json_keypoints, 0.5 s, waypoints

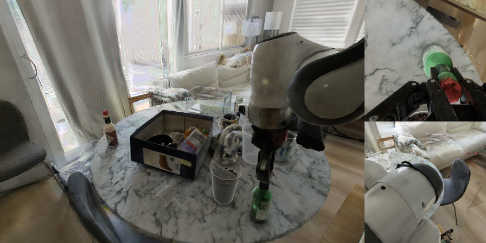R 286 120 140, -10 -3 -99, -37 93 1, 24. Camera 120 511 510, 71 -54 -46, -62 -78 -3
{"arm": {"points": [298.3, 124.0, 259.8, 294.3, 99.4, 140.3, 277.9, 140.3, 140.6]}}

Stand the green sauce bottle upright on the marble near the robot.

{"arm": {"points": [297.5, 123.9, 259.7, 301.3, 81.0, 140.2, 270.1, 158.7, 140.6]}}
